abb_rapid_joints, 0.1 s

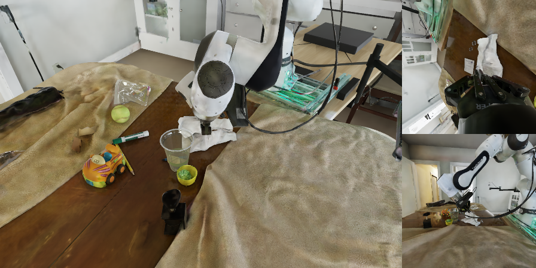R joints 12 33 3 -103 -22 98 70, 497 41 98, -44 -48 -76, 52 56 -65, 8. Camera 1005 491 605, -57 -51 -64, -68 74 1
MoveAbsJ [12.1,32.5,3.3,-102.7,-22.4,97.5,69.6], vmax, fine, tool0;
g_MoveTo 8.4;

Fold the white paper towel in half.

MoveAbsJ [12.4,36.6,3.4,-98.6,-21.9,97.0,70.0], vmax, fine, tool0;
g_MoveTo 0.0;
